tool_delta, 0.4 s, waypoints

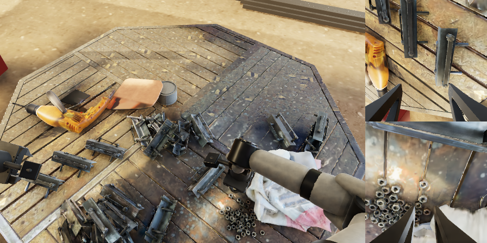R 167 812 411, 0 100 -1, 49 0 87, 22. L -453 707 428, 14 89 43, -26 45 -85, 53. Camera 879, 0 77 64, 100 0 0

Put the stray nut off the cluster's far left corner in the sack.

R508496529499500496501 L500500500500500500501
